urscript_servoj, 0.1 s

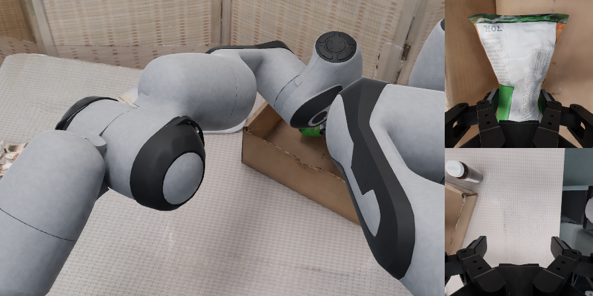R joints 0 -40 -1 -153 0 112 46, 333 -253 316, -1 2 -100, -100 3 1, 85. L joints -22 60 -15 -67 24 146 26, 714 -204 79, 33 -17 -93, -84 41 -37, 53. Camera -149 -91 991, 63 12 -77, 18 -98 0
servoj([-0.0029, -0.7031, -0.0150, -2.6682, 0.0083, 1.9613, 0.7955]) # right
rq_move(0) # right
servoj([-0.3877, 1.0525, -0.2661, -1.1620, 0.4143, 2.5426, 0.4545]) # left
rq_move(96) # left

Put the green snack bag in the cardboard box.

servoj([-0.4055, 1.1308, -0.2525, -1.0760, 0.4160, 2.5427, 0.4618]) # left
